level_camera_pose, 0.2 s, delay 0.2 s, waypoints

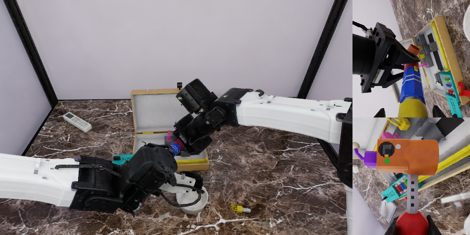R 5 521 494, -44 84 33, 63 55 -55, 30. L -34 466 396, 30 42 86, -26 90 -36, 54. Camera 663, -1 65 76, 100 1 0
R501630373456584533563555445030 L492617349530542586474590464054

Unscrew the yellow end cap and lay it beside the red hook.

R501630373456584532564554445017 L492617349529543586474590464054
